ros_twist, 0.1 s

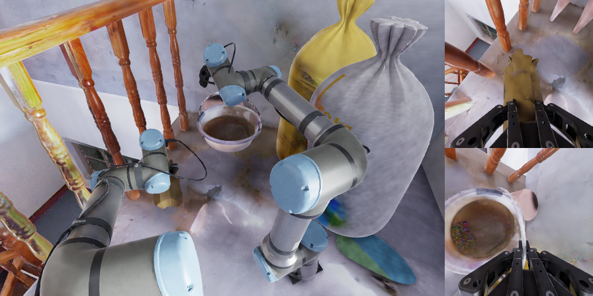R 582 -247 477, 50 -40 -77, 60 -48 64, 9. L 447 114 226, 35 -6 -94, -15 -99 0, 31. Camera -278 136 997, 69 -28 -67, -37 -93 0

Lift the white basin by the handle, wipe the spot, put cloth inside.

right_twist: {linear: {x: -0.007, y: 0.015, z: -0.037}, angular: {x: 0.00, y: 0.00, z: 0.00}}
right_gripper: {position: 0.000}
left_twist: {linear: {x: 0.000, y: 0.000, z: 0.000}, angular: {x: 0.00, y: 0.00, z: 0.00}}
left_gripper: {position: 0.000}
